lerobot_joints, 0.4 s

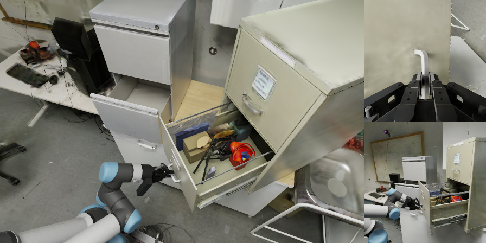R joints -203 -124 148 -166 -114 102, 346 -107 223, 51 -65 -57, -43 38 -82, 12. Camera 19 -301 1102, 57 23 -79, 39 -92 1
{"j1.pos": -202.7, "j2.pos": -123.7, "j3.pos": 148.2, "j4.pos": -166.2, "j5.pos": -113.7, "j6.pos": 101.9, "grip.pos": 14}

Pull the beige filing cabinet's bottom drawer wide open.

{"j1.pos": -198.7, "j2.pos": -129.6, "j3.pos": 150.0, "j4.pos": -161.0, "j5.pos": -116.8, "j6.pos": 104.7, "grip.pos": 34}
